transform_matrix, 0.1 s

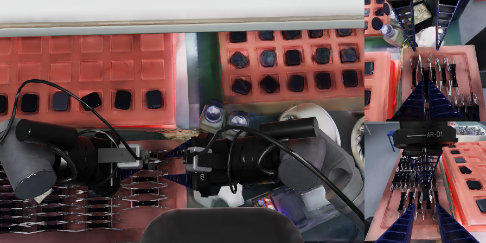R 244 37 108, 0 89 -46, 100 0 -1, 39. L 245 102 96, 0 -60 -80, -100 0 0, 9. Camera 142 9 1062, 20 0 -98, -2 -100 0
right matrix: 0.008 1.000 -0.004 0.244 0.456 0.000 0.890 0.037 0.890 -0.009 -0.456 0.108; gripper: 0.039
left matrix: -0.003 -1.000 0.004 0.245 -0.799 0.000 -0.601 0.102 0.601 -0.005 -0.799 0.096; gripper: 0.009

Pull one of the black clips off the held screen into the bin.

right matrix: 0.006 1.000 -0.003 0.245 0.458 0.000 0.889 0.044 0.889 -0.007 -0.458 0.104; gripper: 0.038
left matrix: -0.004 -1.000 0.006 0.246 -0.799 0.000 -0.602 0.102 0.602 -0.007 -0.799 0.098; gripper: 0.000
